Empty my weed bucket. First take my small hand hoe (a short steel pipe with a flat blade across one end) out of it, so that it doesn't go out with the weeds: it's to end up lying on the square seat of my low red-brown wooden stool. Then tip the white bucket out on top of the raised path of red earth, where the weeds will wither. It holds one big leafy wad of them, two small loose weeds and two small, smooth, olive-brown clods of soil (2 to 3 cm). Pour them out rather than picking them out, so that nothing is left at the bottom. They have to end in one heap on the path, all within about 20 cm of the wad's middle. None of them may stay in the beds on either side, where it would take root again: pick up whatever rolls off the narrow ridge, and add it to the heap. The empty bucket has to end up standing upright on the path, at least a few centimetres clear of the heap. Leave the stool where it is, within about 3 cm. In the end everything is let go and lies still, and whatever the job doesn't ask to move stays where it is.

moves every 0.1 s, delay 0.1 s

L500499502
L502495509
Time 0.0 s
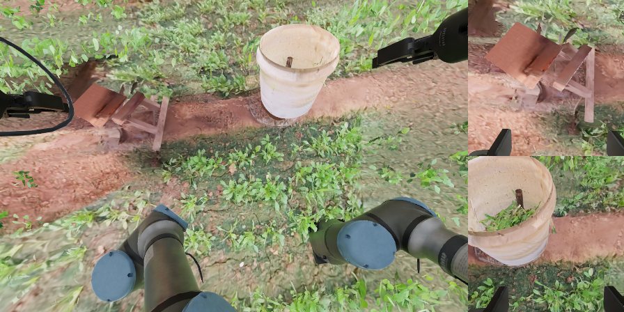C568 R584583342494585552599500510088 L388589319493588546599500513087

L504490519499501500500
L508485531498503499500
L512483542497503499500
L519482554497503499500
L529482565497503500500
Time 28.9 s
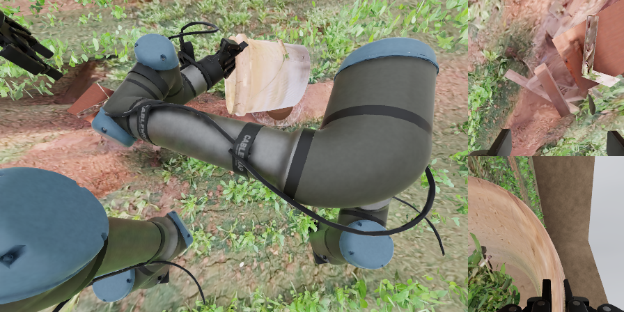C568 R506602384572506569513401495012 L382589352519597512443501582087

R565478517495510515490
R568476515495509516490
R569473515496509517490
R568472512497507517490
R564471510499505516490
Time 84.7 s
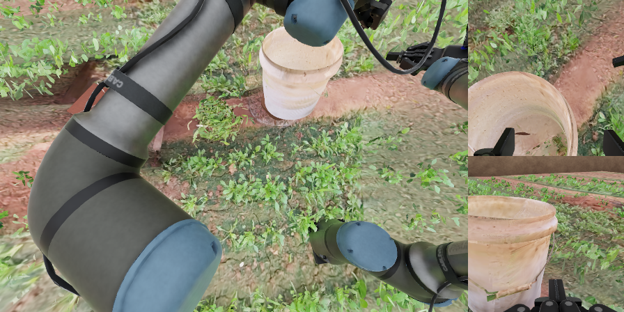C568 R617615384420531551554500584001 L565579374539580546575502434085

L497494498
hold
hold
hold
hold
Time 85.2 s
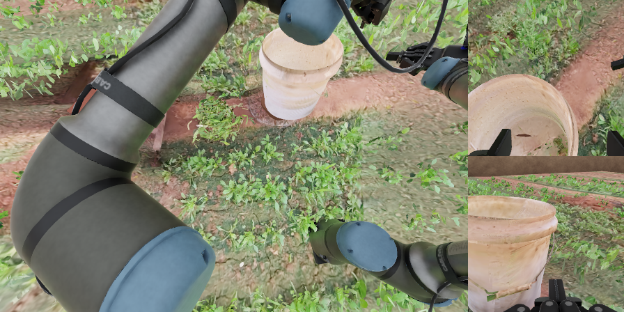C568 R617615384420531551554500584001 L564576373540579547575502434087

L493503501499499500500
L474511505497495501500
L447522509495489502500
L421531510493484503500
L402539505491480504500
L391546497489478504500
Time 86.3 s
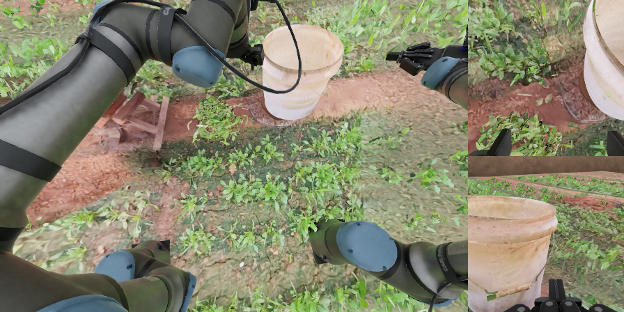C568 R617615384420531551554500584001 L494610369509592538598499479087

L460523480496490501500
L482510491498496500500
L495502497
hold
hold
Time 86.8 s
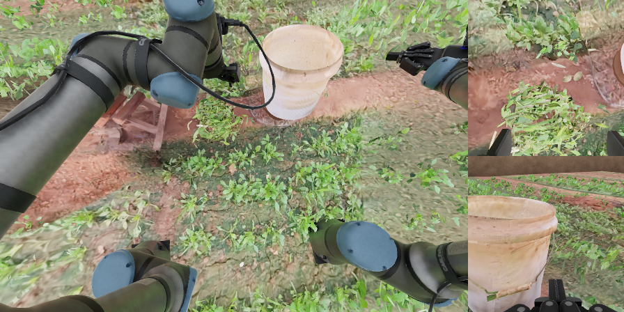C568 R617615384420531551554500584001 L481618362504594534599500490087

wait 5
L501502502500501500500
L503504507499504501500
L505508514497508501500
L508512522495512501500
L510516528494516501500
L512521533493519501500
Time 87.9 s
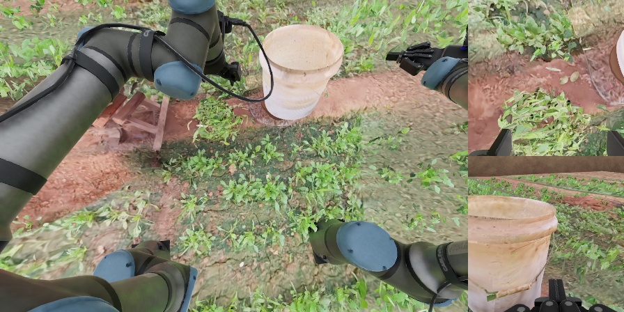C568 R617615384420531551554500584001 L483621367506595529598500479087

L513526537492522500500
L513531540492524499500
L513535542492526498500
L512538543492527497500
L512542543492527496500
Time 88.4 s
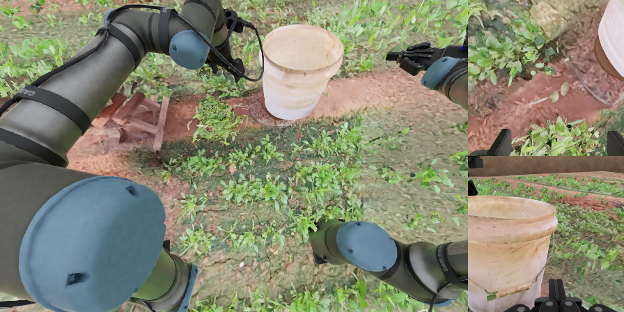C568 R617615384420531551554500584001 L488634385515598513583495445087

L511545541493527495500
L509547538495526493500
L507547535496525492500
L506546532496524492500
L505544529497522492500
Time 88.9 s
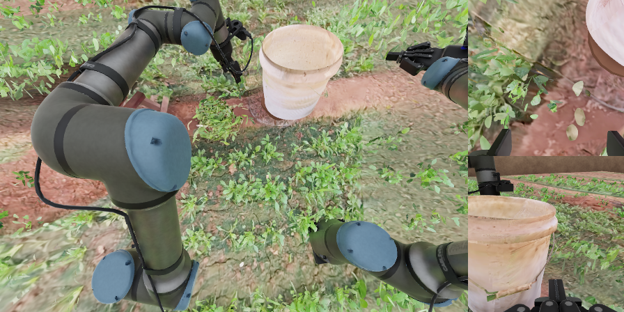C568 R617615384420531551554500584001 L493654402527596495552482417087

L504542525498519492500
L503537520498516492500
L502531515499513494500
L501524511499510495500
L500515507500505497500
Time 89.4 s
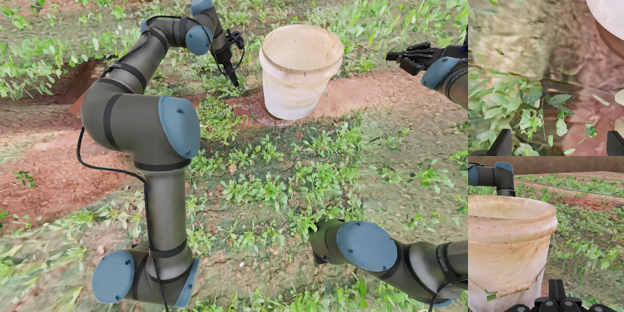C568 R617615384420531551554500584001 L495670412535592484525474407087

L500507504
L500502501
L500502500
L501502500
hold
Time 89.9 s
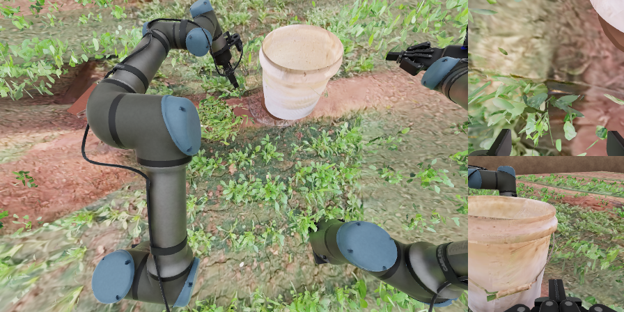C568 R617615384420531551554500584001 L495673413536592483521474406087

hold
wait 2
L501501500
L501502500
L501502500
L501503500499501500488
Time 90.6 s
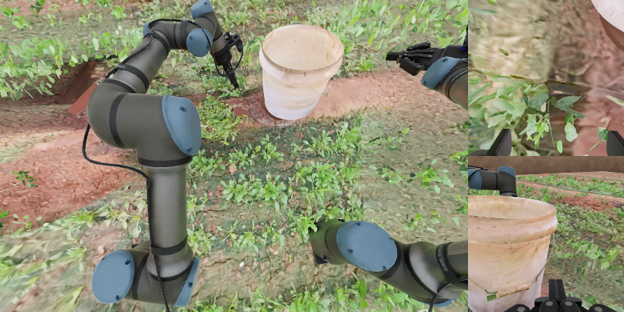C568 R617615384420531551554500584001 L495673413536592483521474406087

L501503500499501500488
L501503500500500500489
L501503499
L501503499
L501500500
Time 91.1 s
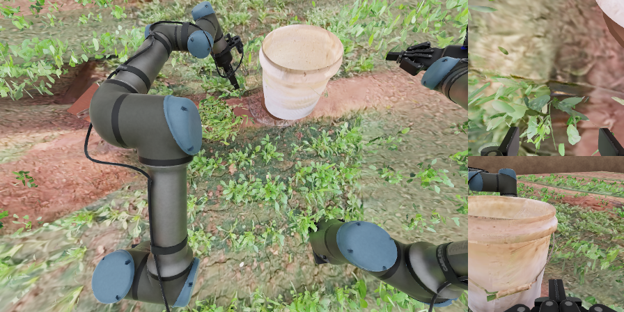C568 R617615384420531551554500584001 L495675413536592483521474406075

L501500500
hold
L501501500500500500491
L501502499500500500491
L502503500500500500491
L502503499
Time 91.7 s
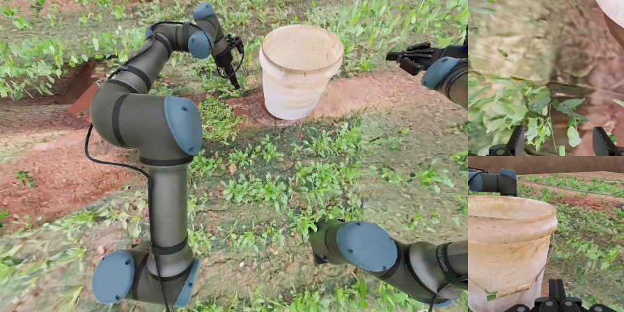C568 R617615384420531551554500584001 L496676413536592483521474406066

L502502500
L501502500
L501503500
L501503500
L501503499500500500490
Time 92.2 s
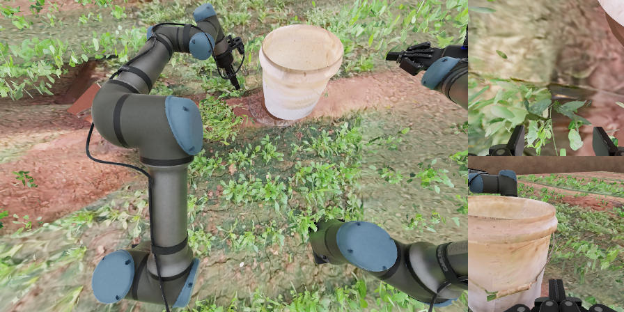C568 R617615384420531551554500584001 L496677414536592483521474406066

L501503499500500500490
L501503499499500500491
L502502500
L502503500
L501502500
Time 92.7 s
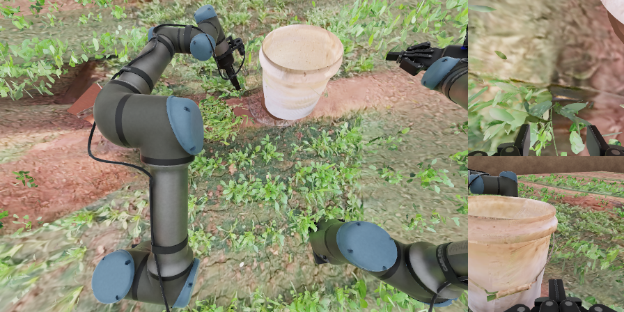C568 R617615384420531551554500584001 L497678414536592482521473406056

L501502500
L501502500
L501503500500500500491
L501503500500500500491
L501503500500500500491
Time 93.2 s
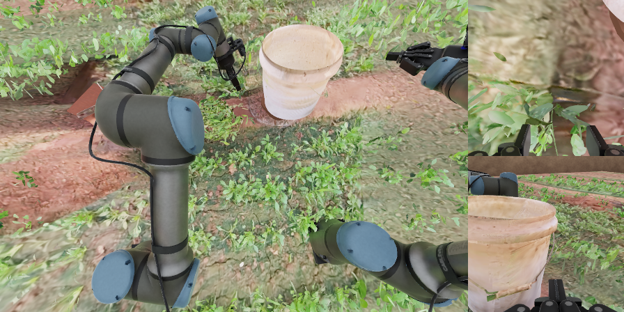C568 R617615384420531551554500584001 L497679414536592482521473406051

L502503499
L501503499
L501504499
L501504499
L501504499
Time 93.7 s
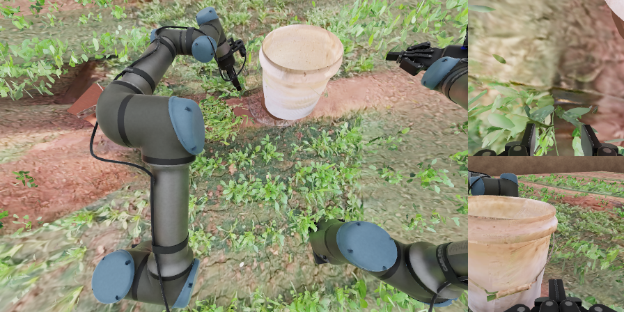C568 R617615384420531551554500584001 L498680414536592483521474406046

L501503499500500500491
L501503499500500500491
L502504499500500500492
L502503499
L501504499
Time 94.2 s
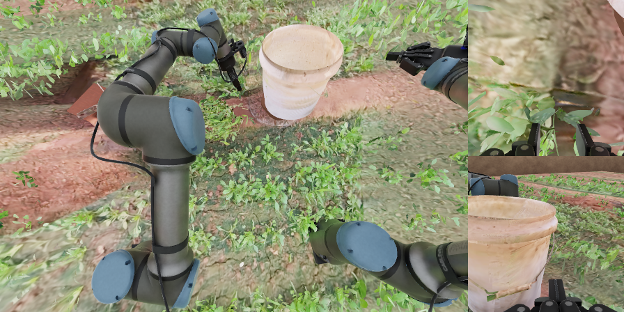C568 R617615384420531551554500584001 L499681414536592483521474406037

L501504499
L501504499
L501503499
L501503500499500500490
L501504500499500500490
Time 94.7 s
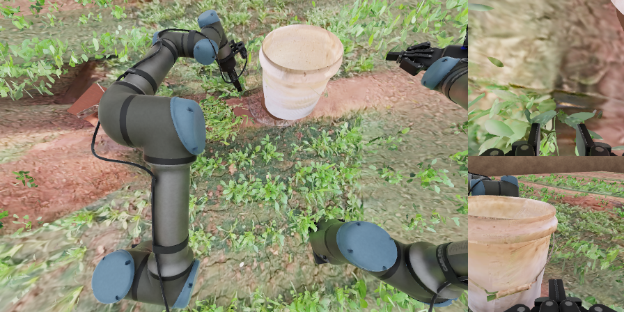C568 R617615384420531551554500584001 L499682414536592483521474406037

L501503500500500500491
L501502500
L501502499
L501500500
L501501500
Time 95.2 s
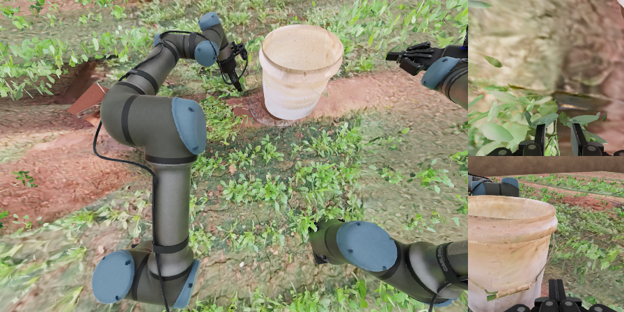C568 R617615384420531551554500584001 L500684414536592483521474406027

L501501500
L501502500500500500494
L501502500500500500494
L502503500500500500494
L502502500
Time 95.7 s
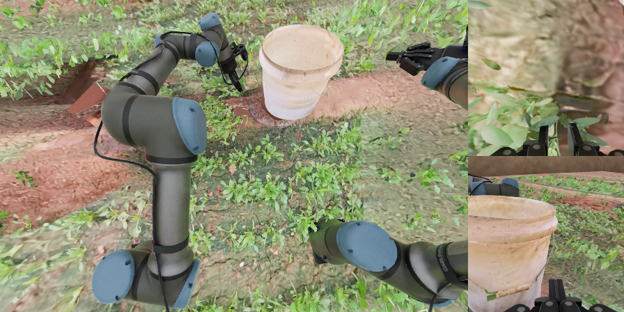C568 R617615384420531551554500584001 L500684414536592483521474406021

L501502500
L501502500
L501503500
L501503499
L500502499
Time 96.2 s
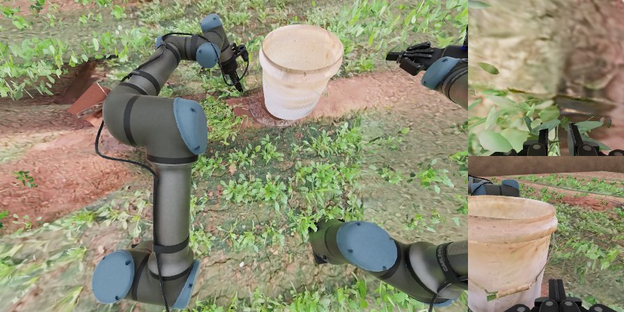C568 R617615384420531551554500584001 L501685414536592483521474406021

L500502499
L500501499
L500502499
L500502499
L500501500
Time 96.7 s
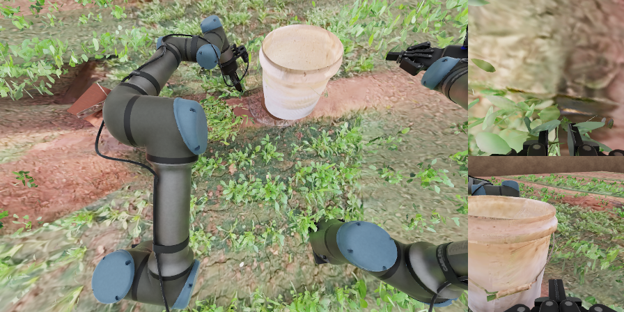C568 R617615384420531551554500584001 L501686414536592483521474406021

L500502499
L500502499
L500502499
hold
L500502499
L500502499
L500502499
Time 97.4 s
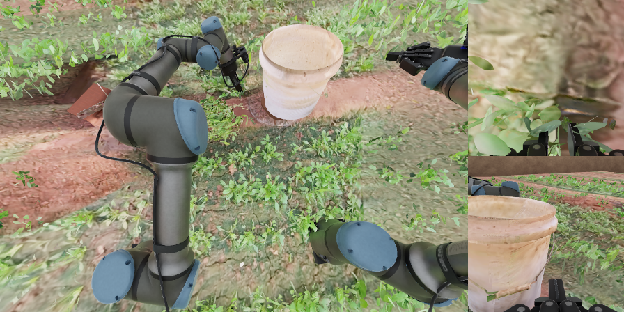C568 R617615384420531551554500584001 L501687414536592483521474406021

L500502499
L500502499
hold
L500501499
L500502499
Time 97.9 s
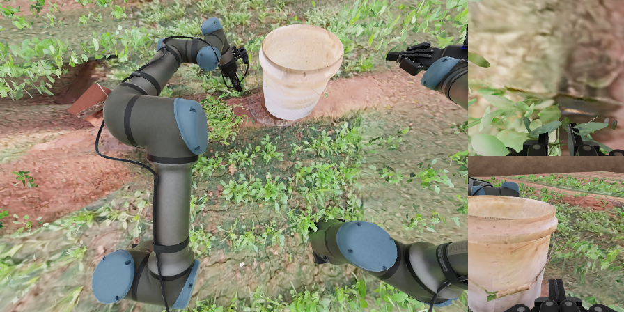C568 R617615384420531551554500584001 L501688413536592483521474406021

L500502499
L500500500
hold
L500499500
L499498499
L499497499
L499497499
L499497500
L499497500
L499497500500500500488
L499497500500500500488
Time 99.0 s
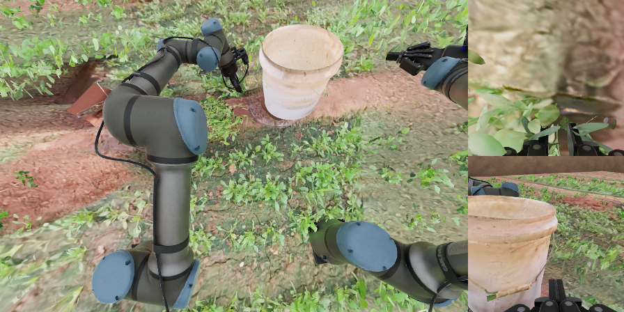C568 R617615384420531551554500584001 L501688413536592483521474406021

L499497500500500500489
L499497501
L499497501
L499498501
hold
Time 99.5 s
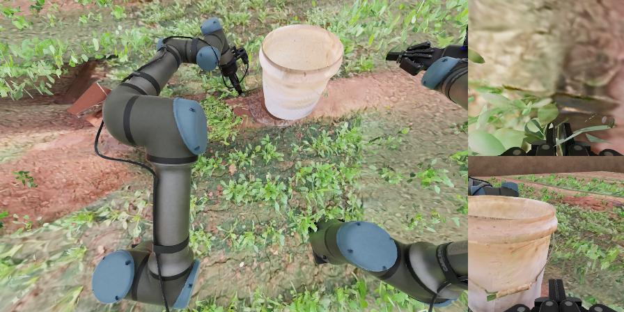C568 R617615384420531551554500584001 L500688413536592483521474406009

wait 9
L500501500
hold
L500502500
L500502499
L500502499
L500502499
L500501500
L500502500
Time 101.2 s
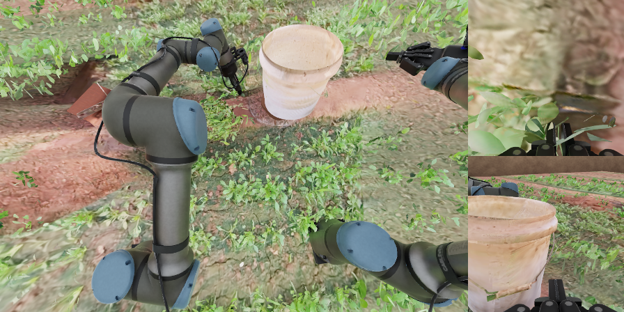C568 R617615384420531551554500584001 L500688413536592483521474406009

hold
L500502500
L500503499
L500503499
L500502499
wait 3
L500501500500500500490
L500501500500500500490
L500501500500500500491
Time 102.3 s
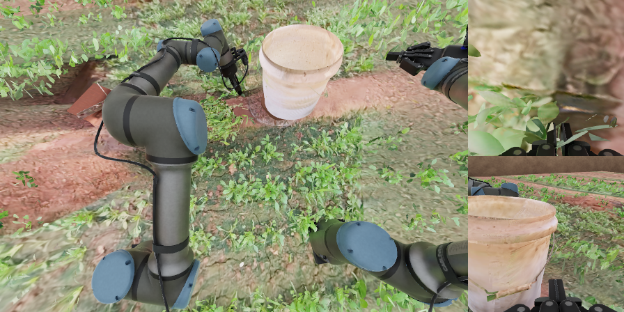C568 R617615384420531551554500584001 L500689413536592483521474406007

L500500500500500500495
L500500500500500500495
L500500500500500500495
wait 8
L500497500
L500494501
L499486502
L499478503
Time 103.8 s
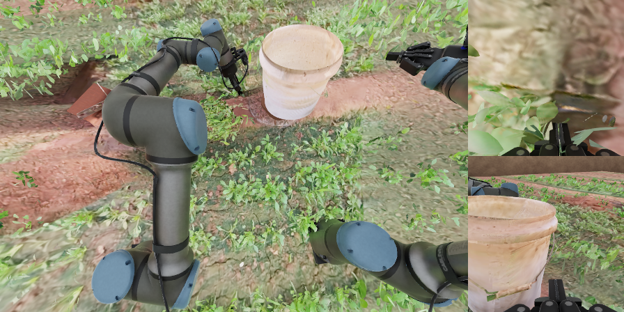C568 R617615384420531551554500584001 L500688412536591482521473406004

L496469499
L493464494
L490460489
L488461485
L488461484
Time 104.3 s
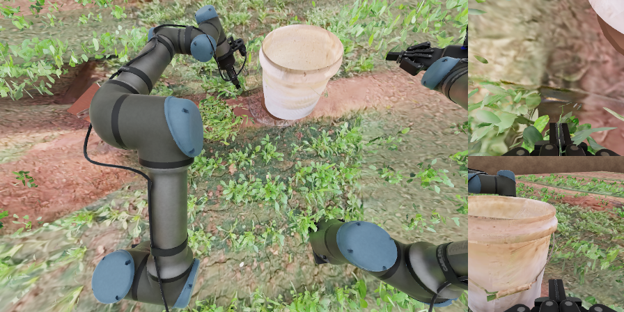C568 R617615384420531551554500584001 L497675410536592482521473406004

L488463484
L492471488
L494479491
L497489496
L498494498
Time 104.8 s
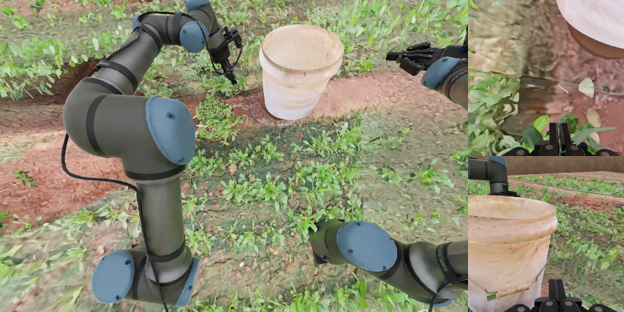C568 R617615384420531551554500584001 L493662405536592482521473406004

L500498500
L500498500
L500498500
L500498500
hold
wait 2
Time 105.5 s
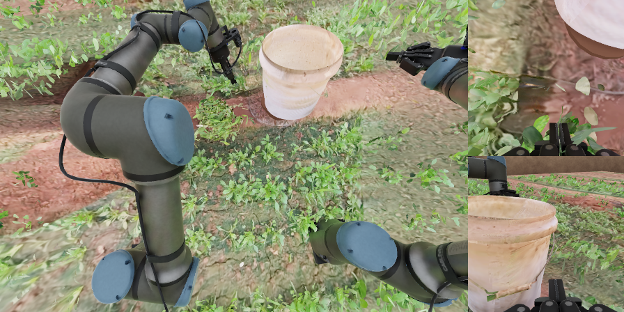C568 R617615384420531551554500584001 L493661404536592483522474406004

hold
L499500500500499501495
L495502499501496502495
L489504498501490504495
L482506496502485506495
L476508495502481507495
L472509492503477508495
L469509490503473508495
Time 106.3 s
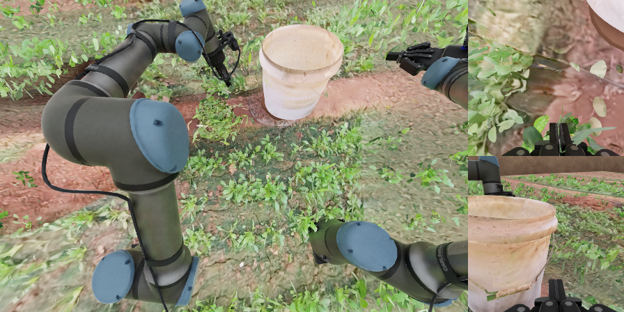C568 R617615384420531551554500584001 L486664403531595492542479412004

L466509486505470508495
L464508483506469507495
L463507479507468506495
L464506477507467505495
L465506474507468504495
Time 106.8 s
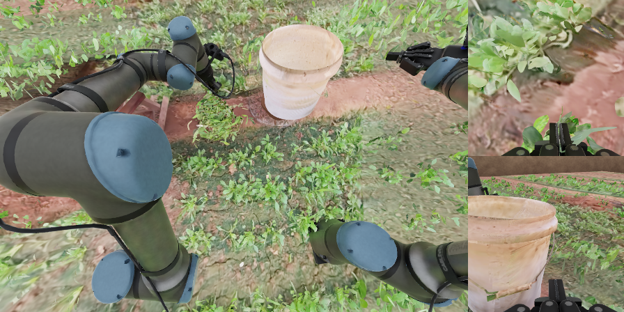C568 R617615384420531551554500584001 L472667396520597511577491437004

L467504473507469503495
L469503473508472502495
L473502475508475501495
L478501477507480500495
L484500482505485500495
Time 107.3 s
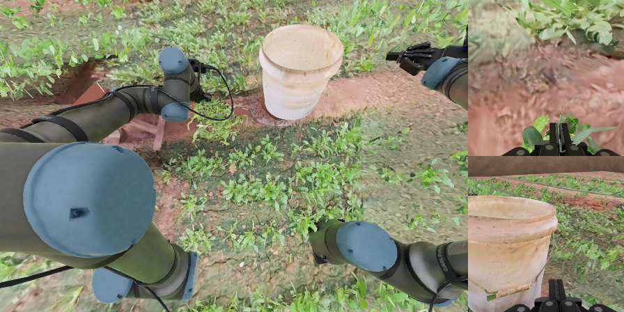C568 R617615384420531551554500584001 L456670383506595530598500482004

L490500489503491500495
L496501496501496500495
hold
hold
hold
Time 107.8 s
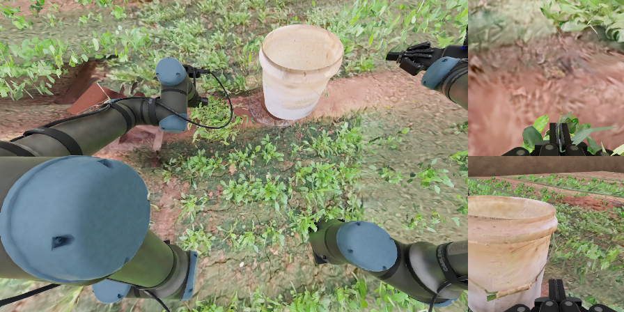C568 R617615384420531551554500584001 L452670379502594534600500493004

hold
L500502500
L500503500
L500507500
L500510500
L500513500
L500512500
L500510499
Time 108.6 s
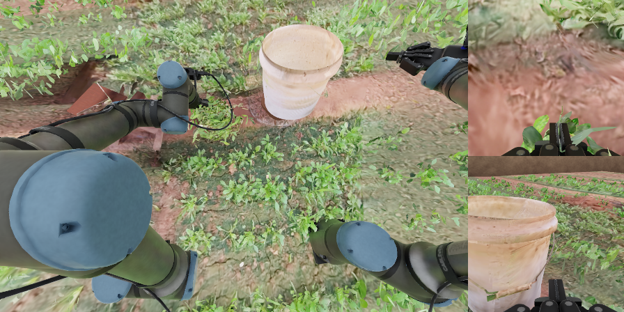C568 R617615384420531551554500584001 L452672380502594534600500493004

L500507499
L500504499500500500530
L500502500500500500530
L500501500500500500530
L500501500500500500518
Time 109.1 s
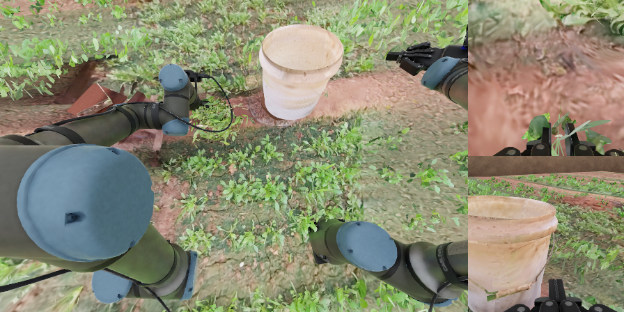C568 R617615384420531551554500584001 L452675380502594534600500493022

L500501500500500500506
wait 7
L500495500
L500490500
L501478498
L501469498
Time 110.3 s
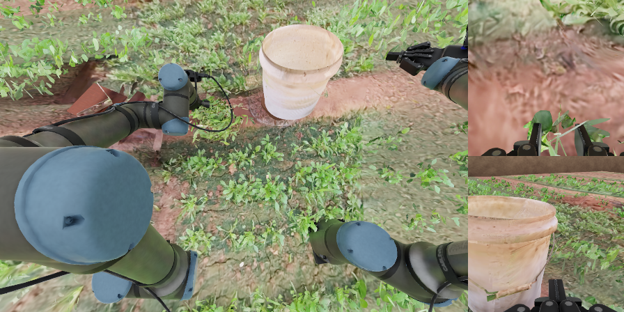C568 R617615384420531551554500584001 L452674379502594534600500493035

L502459490
L504455483
L506453475500500500504
L507456472
L505466477500500500505
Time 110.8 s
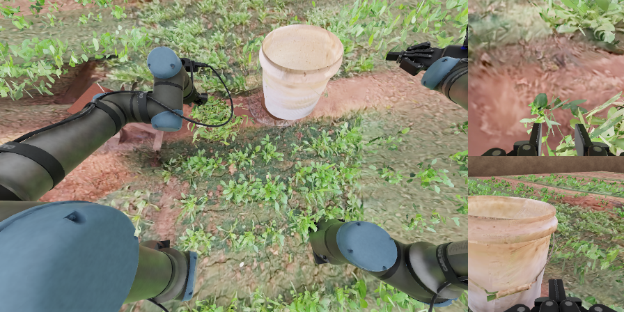C568 R617615384420531551554500584001 L454656372502594534600500493037

L504476483
L502489492
L501495496
hold
hold
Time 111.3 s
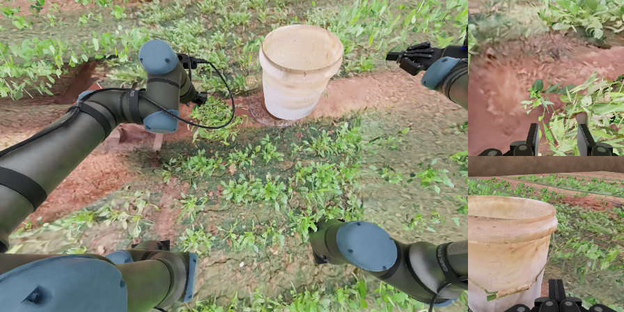C568 R617615384420531551554500584001 L455648367502594534600500493039

L507506496500499500500
L524523483500495500500
L545545466499491500500
L556560449499488500500
L555562441500488500500
L545553442501489500500
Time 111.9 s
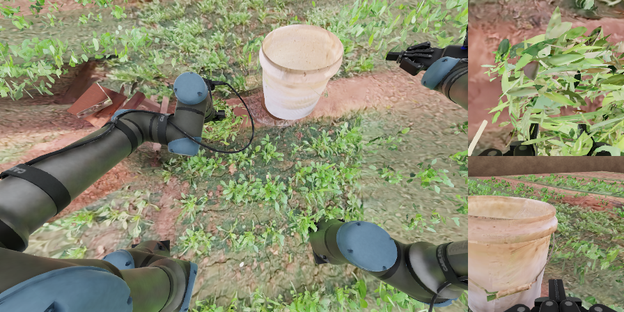C568 R617615384420531551554500584001 L470664354498594534600500505039

L529536457500493500500
L500500500500500500500
L500500500
L488485516
hold
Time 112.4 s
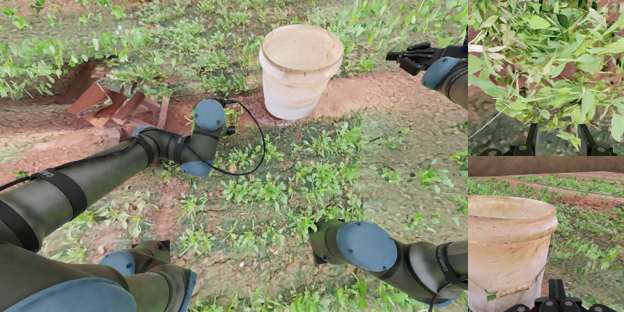C568 R617615384420531551554500584001 L476671345497594534599500510039

hold
hold
hold
R500500500500500500514 L501496499
R500500500500500500515 L502492497
R500500500500500500528 L504487496
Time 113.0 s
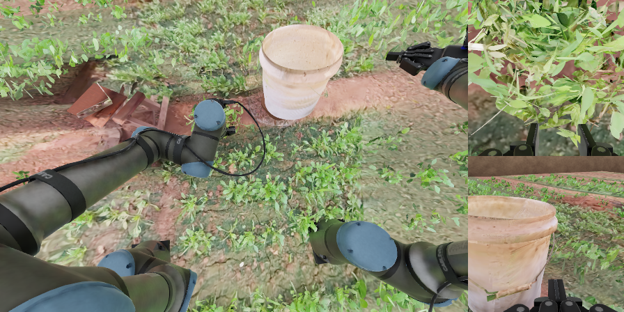C568 R617615384420531551554500584008 L476671345497594534599500510039

R500500500500500500516 L505485497
R500500500500500500513 L506484498
L505484498
R500500500500500500514 L506484499500499500514
R500500500500500500515 L507485499500499500514
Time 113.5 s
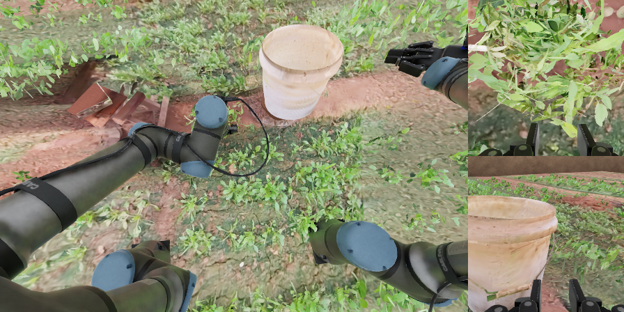C568 R617615384420531551554500584030 L479664343497594534599500510040

R500500500500500500514 L509485500500500500513
L509484500
L508484501
L505489501
R500500500500500500515 L506489501500500500515
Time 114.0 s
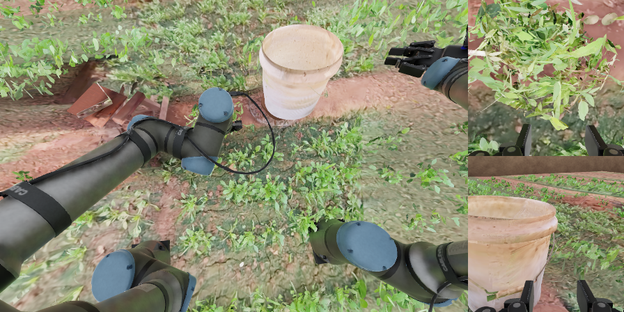C568 R617615384420531551554500584044 L482658343497594534599500510054

R500500500500500500515 L507488501500500500515
R500500500500500500514 L509485502501500500514
L509486502
L509486501
L508487501
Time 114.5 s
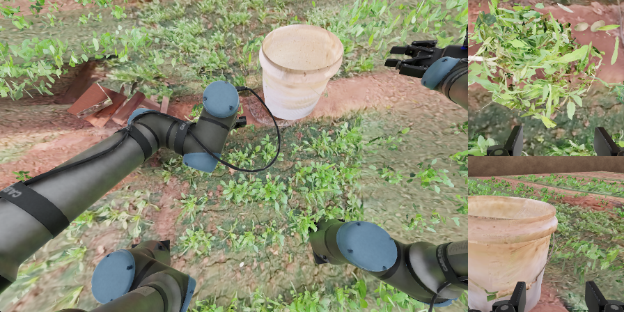C568 R617615384420531551554500584059 L485653343496594534599500510069

R500500500500500500514 L507488501500500500513
R500500500500500500514 L506489501500500500513
R500500500500500500514 L506490501500500500513
L505491501
L505492502
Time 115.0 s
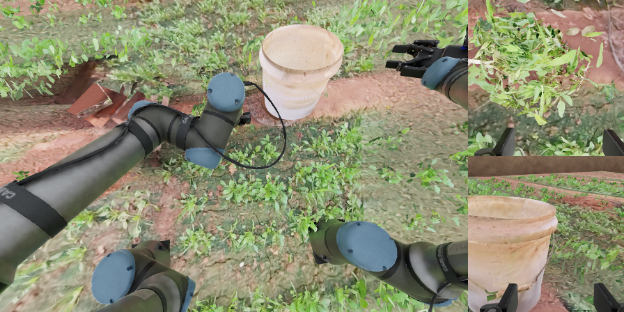C568 R617615384420531551554500584073 L488648343496594534599500510082

L504493501
L504493501
L503494501
L503494501
L503495501
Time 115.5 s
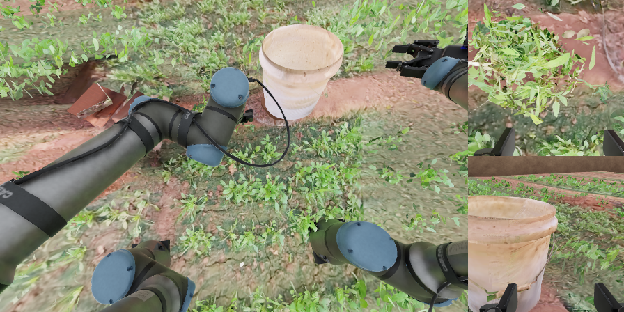C568 R617615384420531551554500584074 L490645343496594534599500510082

L503495501
L502495501
L501497501
R500500500500500500514 L502497501500500500505
R500500500500500500514 L502497501500500500505
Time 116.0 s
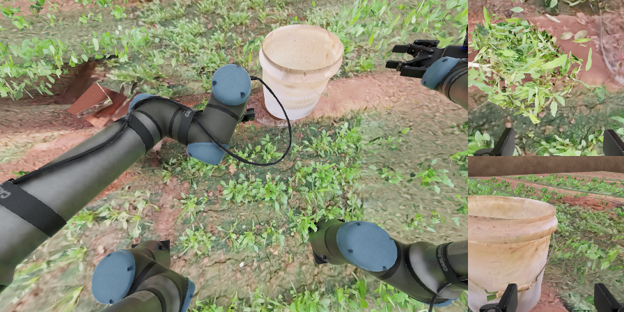C568 R617615384420531551554500584074 L491644343496594534599500510082

R500500500500500500514 L502497501500500500505
L501498500
L502497501
L502497501
L502496501
